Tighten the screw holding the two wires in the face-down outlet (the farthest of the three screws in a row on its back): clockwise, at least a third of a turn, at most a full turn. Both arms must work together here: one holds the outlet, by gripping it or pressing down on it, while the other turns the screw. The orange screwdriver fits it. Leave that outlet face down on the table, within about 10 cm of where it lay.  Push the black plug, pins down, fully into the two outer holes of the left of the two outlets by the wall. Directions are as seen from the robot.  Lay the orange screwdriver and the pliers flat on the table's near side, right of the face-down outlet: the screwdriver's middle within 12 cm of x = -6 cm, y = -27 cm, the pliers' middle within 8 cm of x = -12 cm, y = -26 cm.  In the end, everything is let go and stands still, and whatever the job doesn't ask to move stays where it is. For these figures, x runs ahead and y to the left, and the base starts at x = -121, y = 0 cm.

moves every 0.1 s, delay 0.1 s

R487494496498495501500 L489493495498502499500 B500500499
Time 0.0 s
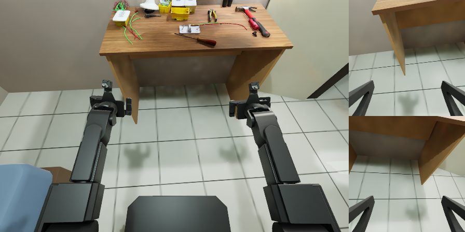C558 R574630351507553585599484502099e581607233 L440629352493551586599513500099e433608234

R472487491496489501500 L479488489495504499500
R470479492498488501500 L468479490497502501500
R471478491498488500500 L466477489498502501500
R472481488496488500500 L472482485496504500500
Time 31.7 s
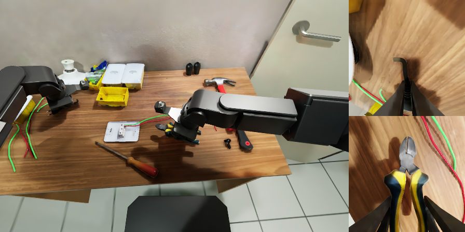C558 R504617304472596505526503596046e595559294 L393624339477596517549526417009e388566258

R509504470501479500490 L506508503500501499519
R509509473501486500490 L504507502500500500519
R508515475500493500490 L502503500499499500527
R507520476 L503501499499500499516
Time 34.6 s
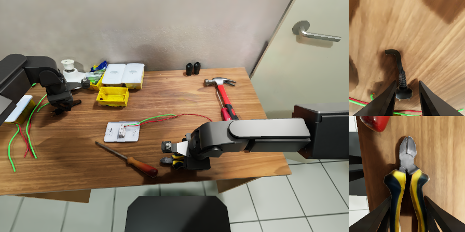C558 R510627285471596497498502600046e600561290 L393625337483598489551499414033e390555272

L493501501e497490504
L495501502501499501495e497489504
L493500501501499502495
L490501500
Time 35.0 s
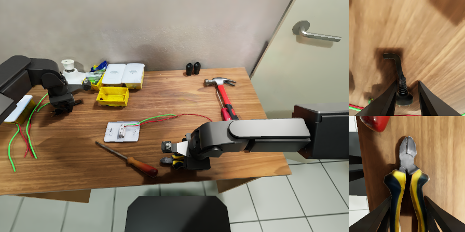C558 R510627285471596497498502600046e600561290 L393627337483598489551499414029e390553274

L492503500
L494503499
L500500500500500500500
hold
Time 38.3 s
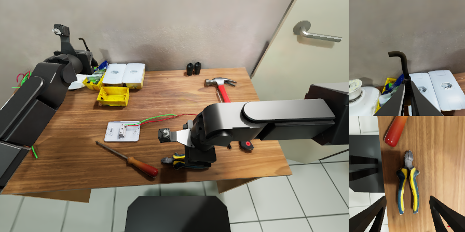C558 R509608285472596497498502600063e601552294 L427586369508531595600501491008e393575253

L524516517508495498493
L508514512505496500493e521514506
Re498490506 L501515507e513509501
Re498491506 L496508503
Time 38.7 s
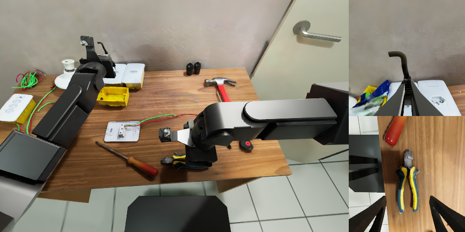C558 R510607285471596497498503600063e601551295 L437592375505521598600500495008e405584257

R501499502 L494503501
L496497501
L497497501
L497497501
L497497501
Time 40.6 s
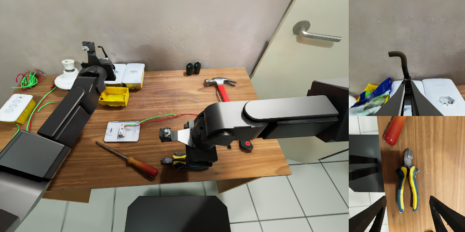C558 R510607285472596497498502600063e601549296 L435597376503520598600501497008e406585257

L501500501
L502499501
L501499501
L501499501
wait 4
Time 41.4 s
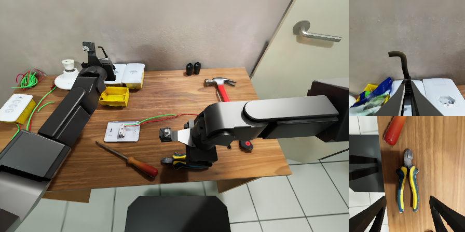C558 R510607285472596497498502600063e601549296 L435597376503520598600500497008e407585257

hold
hold
L501501502
L501502504
L501502504
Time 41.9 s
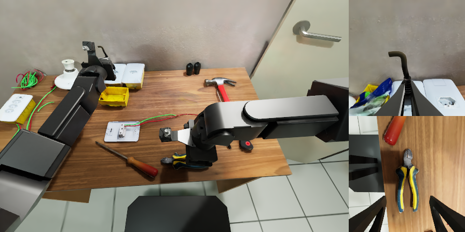C558 R510607285472596497498502600063e601549296 L435597377503520598600500497008e407585258

L501503503
L501503501
L502503501
L502501500
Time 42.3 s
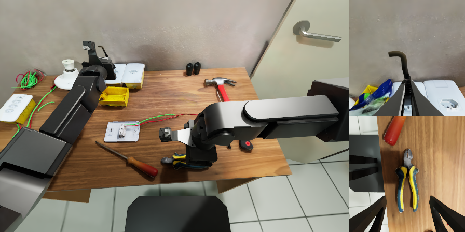C558 R510607285472596497498502600063e601549296 L434598378503520598600500497008e407585259

L502500500
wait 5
L501501499
L501503498
L501505498
L501507497
L501507497
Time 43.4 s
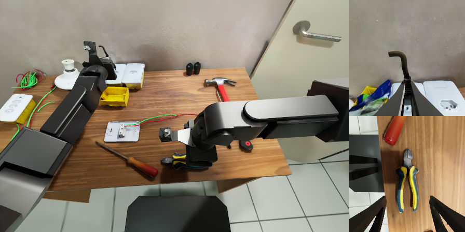C558 R510607285472596497498502600063e601549296 L435598378503519598600500497008e407585259

L500507497
L499506498
L499506498
L499506498
L499506498
L499504499
L500502499
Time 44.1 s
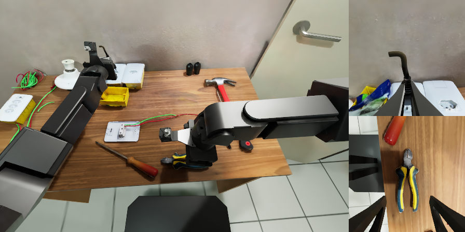C558 R510607285472596497498502600063e601549296 L435598378503519598600500497008e407585259

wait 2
L500501498
L500501496
L500502495
L499502494
L499500496
L499497497
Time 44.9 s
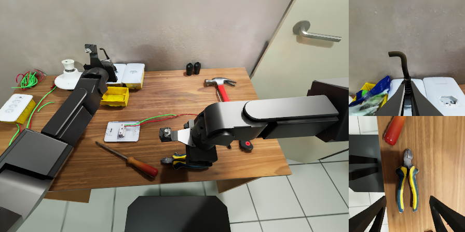C558 R510607285472596497498502600063e601549296 L435600377503521598600500497008e407585258

L499495498
L499495498
L499496498
L499496498
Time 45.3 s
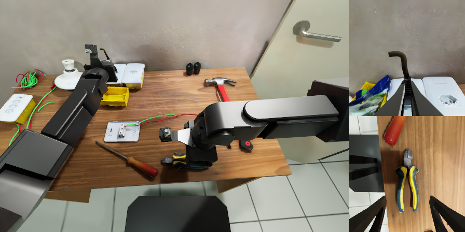C558 R510607285472596497498502600063e601549296 L435600377503520598600500497008e407585258

L499498499
L499498499
L498500499
hold
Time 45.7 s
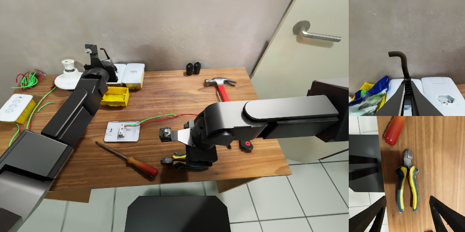C558 R510607285472596497498502600063e601549296 L436599377504520598600500496008e407585258

L497500500
L498500500
hold
hold
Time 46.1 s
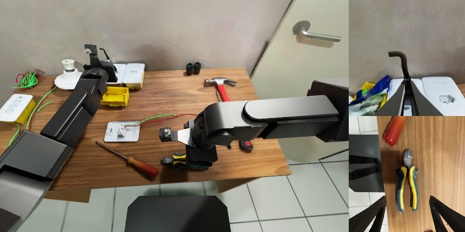C558 R510607285472596497498502600063e601549296 L436599377504520598600500496008e407585257

hold
L499501502
L498502503
L498502503
L498501503
L498503502
L498503502
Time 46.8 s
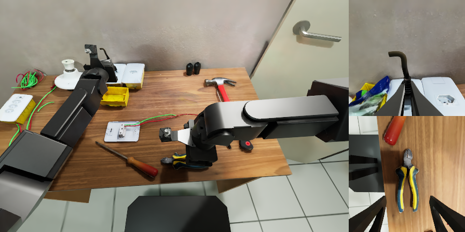C558 R510607285472596497498502600063e601549296 L436599377504519598600500496008e407585257

L499502501
hold
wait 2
L501502502
L501502503
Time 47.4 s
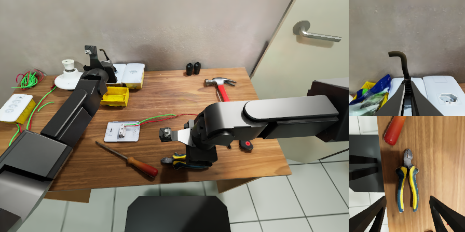C558 R510607285472596497498502600063e601549296 L435600377503520598600500497008e407585257

L501504503
L501504504
L502506503
L502509502
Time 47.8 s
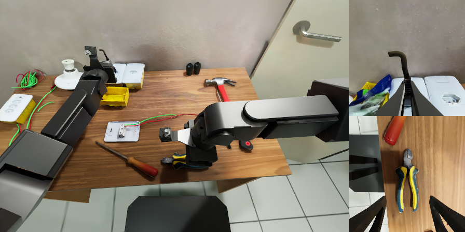C558 R510607285472596497498502600063e601549296 L434601377503519598600501497008e407585258

L502511502
L502514500
L502516500
L502515500
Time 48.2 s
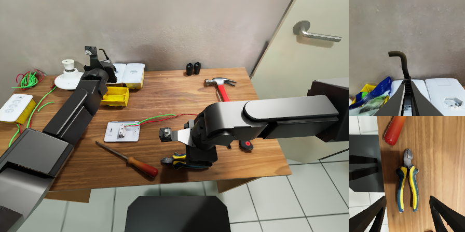C558 R510607285472596497498502600063e601549296 L434601379503517598600501497008e408585259

L503517499497500500493
L503520498496500500493
L503522497495500500493
L503525496495500500493
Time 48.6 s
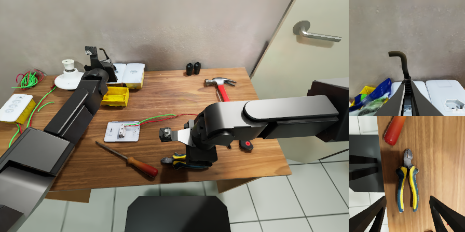C558 R510607285472596497498502600063e601549296 L434601379503516599600500497008e408585259

L500500500500500500493
hold
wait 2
L502501498
L503501497
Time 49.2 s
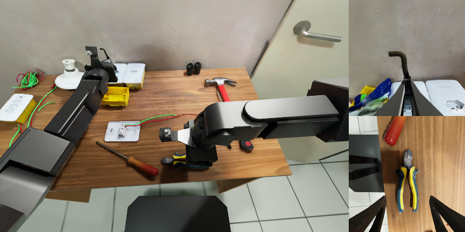C558 R510607285472596497498502600063e601549296 L434601379504516599600500496008e408585259

L503501496
L503501495
L504503494
L505503494
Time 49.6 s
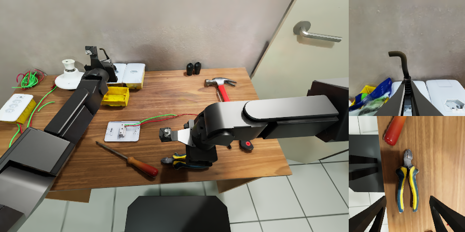C558 R510607285472596497498502600063e601549296 L434601379503516599600500497008e408585259

L504503494499501500493
L503503494
L503503495
L502503496
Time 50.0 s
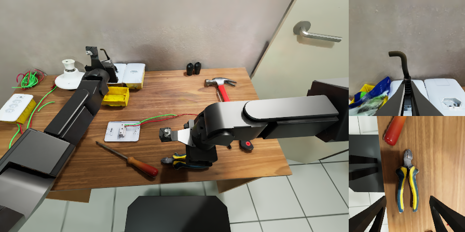C558 R510607285472596497498502600063e601549296 L435601378503517599600500497008e408586258

L502503496
L502503496
L501503497
hold
L500500500500500500493
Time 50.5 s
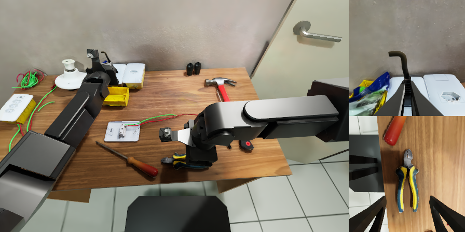C558 R510607285472596497498502600063e601549296 L435603377504518598600500496008e408586257

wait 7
L500503500
L500506500
L499509500498500500493
L500512500
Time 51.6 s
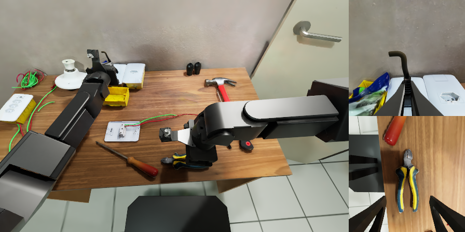C558 R510607285472596497498502600063e601549296 L436603377504517598600500496008e408586257

L499513500
L499513501
L499514500497499500493
L499516500496499500493
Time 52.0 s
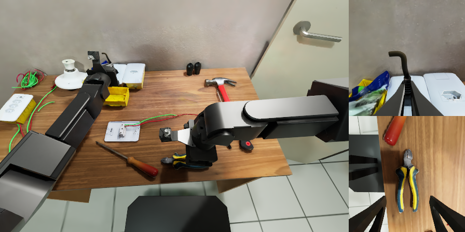C558 R510607285472596497498502600063e601549296 L436604377504517598600500496008e408586258

L500518500496499500493
L500520500496499500493
L501517500497499500493
L500517500496499500493
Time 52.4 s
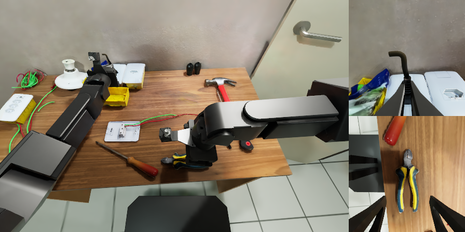C558 R510607285472596497498502600063e601549296 L435605377504518598600501496008e409586258

L501517499496500499493
L501517499496499500493
L500517498496499500493
L501517498496499500493
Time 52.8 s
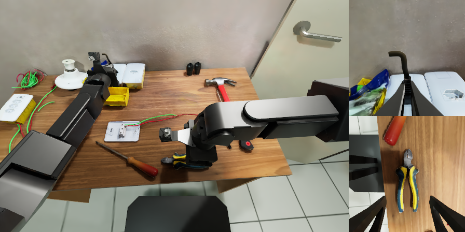C558 R510607285472596497498502600063e601549296 L435605377504517598600501496008e409586258

L501516498496499500493
L501517498496500499493
L501519498496500499493
L500521498495499500493
L500523498495499500493
L500525498495499500493
L500527497494499500493
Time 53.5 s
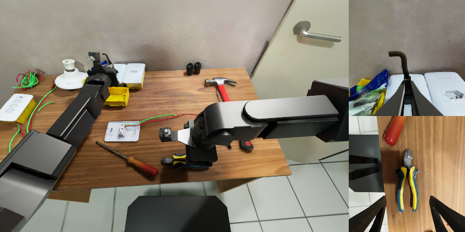C558 R510607285472596497498502600063e601549296 L435605378504517598600501495008e409586258

L500530496493499500493
L500529496493499500493
L500500500500500500493
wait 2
L501503500
R495499509500500503500 L500503500499500500523
R490499517500500507500 L501502499499500500523
R490499526501501507508 L501499495500500500524
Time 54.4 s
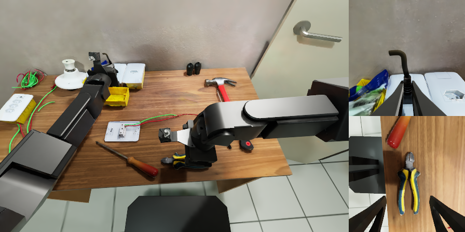C558 R508607285468595496496503600063e601549296 L435606378505517598600501495019e409586258

R490498530501503507508 L500497490500500500509
R490498530501503508508 L500492479498500500508
R490499528501502507505 L497485473497500500505
R490499528501502507506 L497476467494502500518
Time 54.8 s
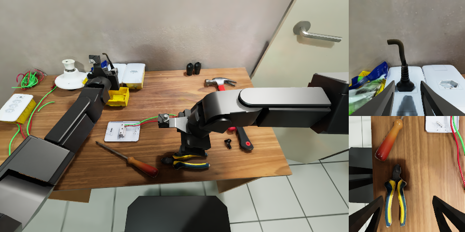C558 R504606293458591496496502600072e601548296 L436607374504521598600500496037e408587255

R489497529501502508500 L498471464490502501516
R488497528501502508506 L503469460488509502518
R486497528501502507505 L510472458487516501510
R485497527501502508506 L510481456485523505506
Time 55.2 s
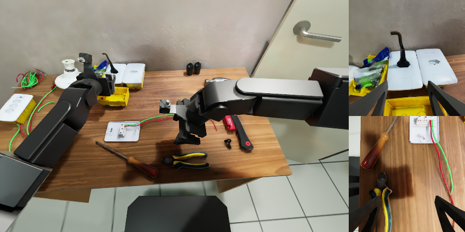C558 R500606303448585497497502600080e601547296 L436602357512542590599499487060e397582245

R485496527501501508500e492507501 L513488455485529506500
R487498527501501507506e493508501 L511492455486531509500
R485499527500503509505 L512497454485532512500
R487504521499502508507 L514497456486532513500e481468507
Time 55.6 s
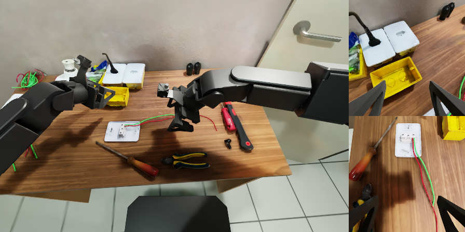C558 R495603313438578499498499600087e599548298 L442601336540565564585499447064e382567240

R487504521499501508505 L514491461489532514500e488474513
R487504521499501507506 L515492461491532515500
R487504523500502507500 L514494459492532517500
R487503523500501508506 L515494458494532517500
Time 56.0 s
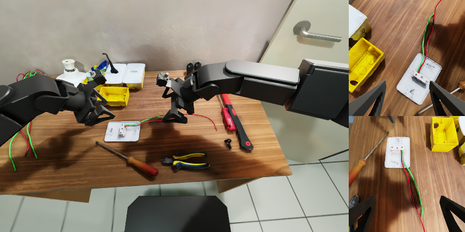C558 R490602322429570499498499600095e595549299 L448602317546585527551499414064e377557244

R487503523499501508500 L517494458496533517500
R492504515499502504500 L518497458497533519500
R496504506 L521498462498532519500
R498503499 L529504467497529519500e521499545
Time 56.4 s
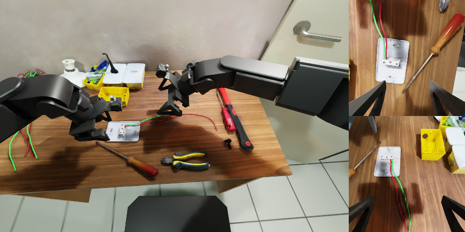C558 R487602329423564500499499600100e592550301 L451603299524597501508499400064e379552255

R497502498 L530510473498527521500e527480564
R497502498 L526514478499525524500
R497503498 L523515482500524526500
R498503498 L523519481500526527500e585454592
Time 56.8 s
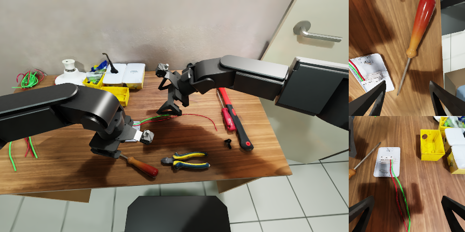C558 R486602329423564500499499600100e592550300 L461609288490599492478490403064e392545279

R499502499 L522519482502528528500e610458585
L512510491502518518500
L504503497500507506500
L494500503
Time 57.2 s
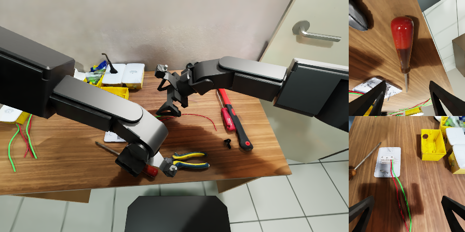C558 R486602328423564500499500600100e591550300 L470614283462592502454482413064e423532306

L496500503
L499500503
L499500503
L499500502
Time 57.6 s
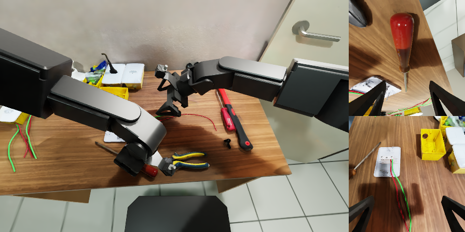C558 R486602328423564500499500600100e591550300 L469614283461592501455482413064e422532305

L499500502
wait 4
L500509499500500500486
L500519499500500500486
L499516498500500501493e511503504
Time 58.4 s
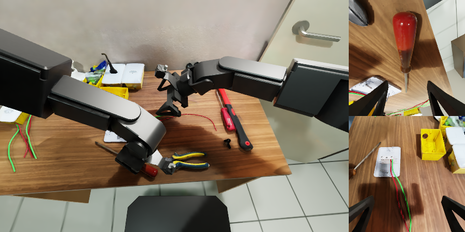C558 R486602328423564500499500600100e591550300 L469616284462592501456483412053e422532305

L499516495499500501490e513503505
L502514498501502500489
L503512503502502500494
L502511500
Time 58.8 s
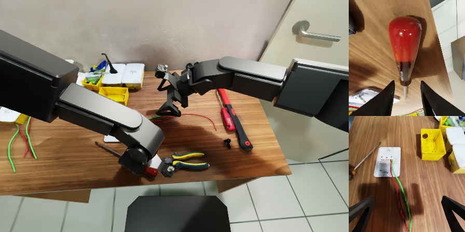C558 R486602328423564500499500600100e591550300 L467622283461592500458482411037e424535306

L503511498
L502511496
L502509497
L502508497
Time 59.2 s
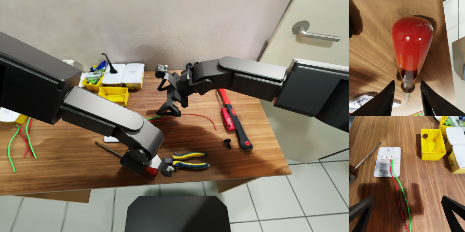C558 R486602328423564500499500600100e591550300 L467625284461592500458483411038e424536306

L503509497
L503509497
L503506497
L503505497e502508498
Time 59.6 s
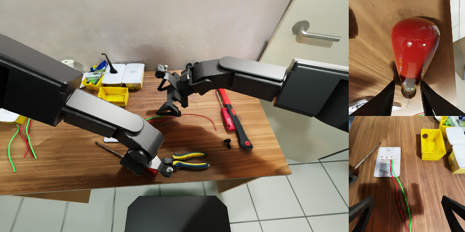C558 R486602328423564500499500600100e591550300 L467627284461592501458483411038e424538305

L503505497499501500462e502508498
L503505496499500500462
L502504495499501500477
L501504495499501500482
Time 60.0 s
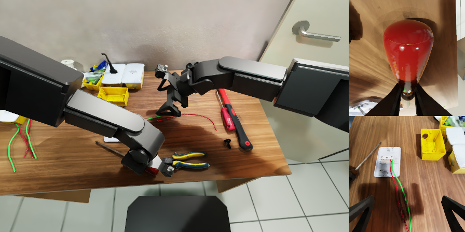C558 R486602328423564500499500600100e591550300 L467627284461592501457483411018e424538305

L501504494499501500482
L501503494499501500482
L501503494
L501503494
L501503494
L501503494
L501503494
L501503494
L501503494
L501503494
L501490494
L501476495
R499501498 L506461503500497491490
R498501497 L510450515502492483490
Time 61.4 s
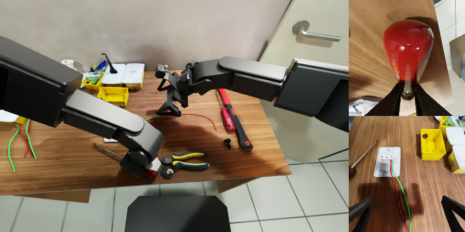C558 R486602328423564500499500600100e591551300 L467624282462592498458481411018e421536304

R492504492 L505440526505486475490
R487506487 L504437527507484469490
R479509478 L494436522509484467490
R471508470500496501500 L489437519511485466490
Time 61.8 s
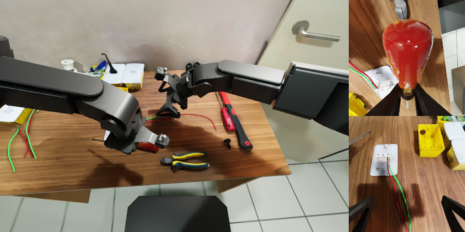C558 R485605328424565503503499600100e590553300 L469603291498600499475498403018e400521293

R468508468500496501500 L482442510514488467490
R470509468499496501500 L477446505516489469490
R474512469499496501500 L475452494516491470490
R477513472499497501500 L474458490518492472490
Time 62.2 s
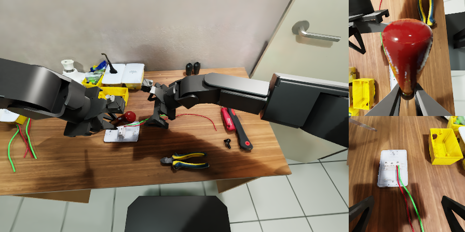C558 R476609320424564502502499600100e585558299 L462582296544588521499523403018e375512262

R482515478 L484476488510495484490
R486516483 L495495489502499497490
R491510489 L510497495501503499490
R496506494 L509496496500503499490
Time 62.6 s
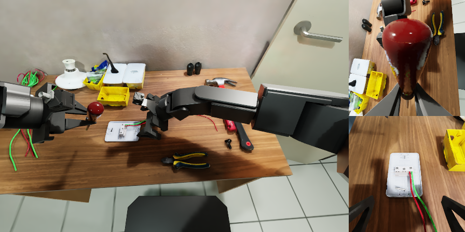C558 R470614314423563500500499600100e581563298 L454574295556575535512535407018e367509239

R498503497 L508497495500503500490
R498503498 L507497497
R498502497 L506497497
R498501497 L502498499
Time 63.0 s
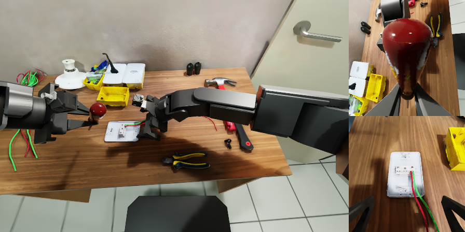C558 R470615313423564500500500600100e580563298 L456574294557575534510535407018e367510240

R497499497
R498499498
hold
hold
